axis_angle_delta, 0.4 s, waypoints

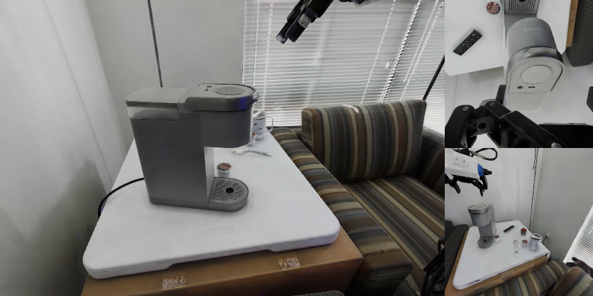R 589 72 398, 35 47 -81, -71 70 10, 88. Camera 323 472 432, 64 -57 -51, -67 -74 -1

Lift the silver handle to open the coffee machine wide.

position: -0.7 0.8 -3.5; rotation: 0.84 -0.50 0.21 6.8; gripper: 4.6
